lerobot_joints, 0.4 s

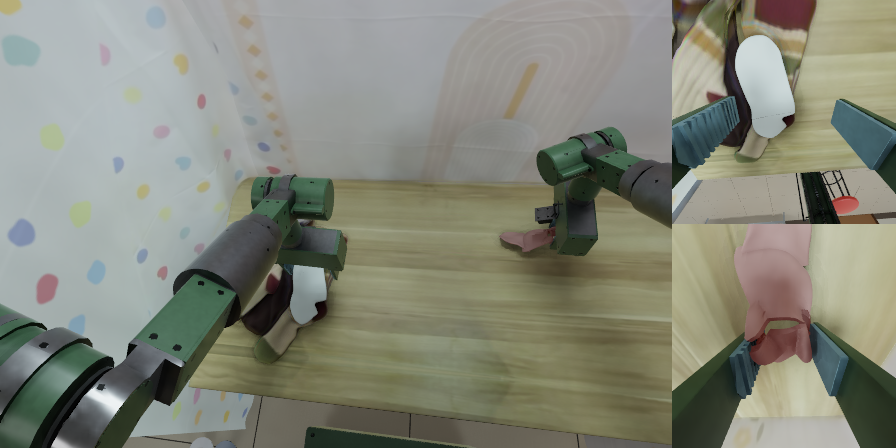R joints 26 105 -81 -62 -9 -57 116, 586 -296 48, -2 -12 -99, 100 -7 -1, 38. L joints 135 -114 -90 -82 155 52 2, 463 174 98, 0 -5 -100, -6 -100 5, 86. Camera 221 16 817, 42 15 -89, 11 -99 -12
{"right_j1.pos": 26.2, "right_j2.pos": 104.8, "right_j3.pos": -81.2, "right_j4.pos": -61.7, "right_j5.pos": -9.0, "right_j6.pos": -56.9, "right_j7.pos": 116.3, "right_grip.pos": 44, "left_j1.pos": 135.3, "left_j2.pos": -114.0, "left_j3.pos": -89.8, "left_j4.pos": -81.6, "left_j5.pos": 155.1, "left_j6.pos": 52.2, "left_j7.pos": 1.5, "left_grip.pos": 100}

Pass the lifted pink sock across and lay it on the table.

{"right_j1.pos": 26.5, "right_j2.pos": 104.4, "right_j3.pos": -81.2, "right_j4.pos": -62.1, "right_j5.pos": -9.0, "right_j6.pos": -56.3, "right_j7.pos": 116.0, "right_grip.pos": 40, "left_j1.pos": 135.6, "left_j2.pos": -114.7, "left_j3.pos": -89.0, "left_j4.pos": -85.4, "left_j5.pos": 155.7, "left_j6.pos": 48.5, "left_j7.pos": -9.1, "left_grip.pos": 100}
